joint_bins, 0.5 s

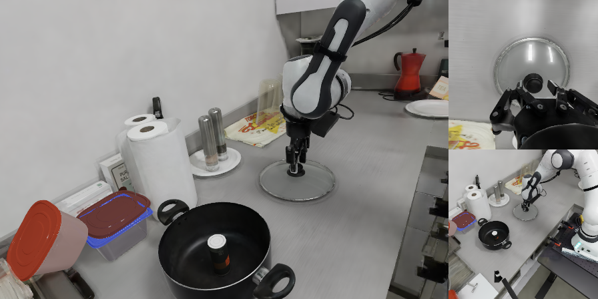R joints -14 44 2 -114 -7 158 -8, 579 -103 58, -1 1 -100, -3 100 1, 68. Camera 258 596 529, 60 -66 -45, -78 -62 -13

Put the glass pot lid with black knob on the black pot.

130 128 126 128 127 128 129 44
